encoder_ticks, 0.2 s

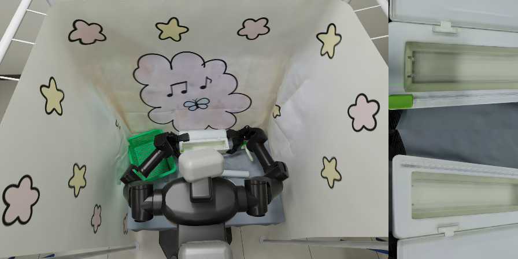R joints -29 -39 35 -73 12 4 74, 446 -227 19, -2 50 -87, 100 3 0, 89. L joints -28 26 -46 -90 -29 42 -72, 435 89 11, 2 -34 -94, -100 -4 0, 89. Camera -134 39 1447, 45 -3 -89, -4 -100 1
1724,1605,2445,1221,2180,2089,2885,89,1725,2340,1522,1019,1713,2523,1228,89

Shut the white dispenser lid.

1728,1597,2438,1208,2176,2097,2890,92,1725,2341,1521,1019,1712,2524,1228,64
